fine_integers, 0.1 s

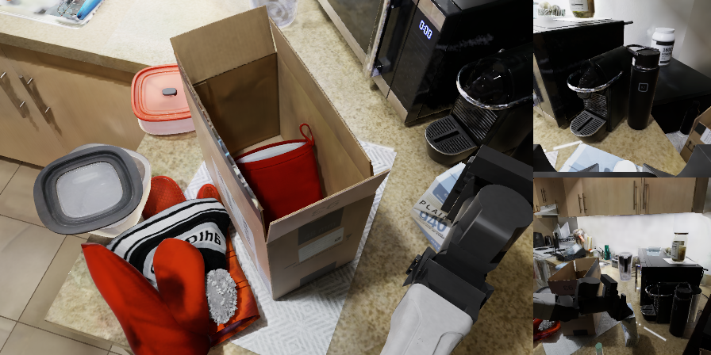R 538 -218 204, 92 -33 -23, -33 -94 2, 47. Camera 120 1 798, 52 14 -84, 27 -96 0
53770,-21768,20428,22680,-3657,17922,4667

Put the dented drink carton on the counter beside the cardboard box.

53715,-21707,21295,22713,-3665,17889,4562
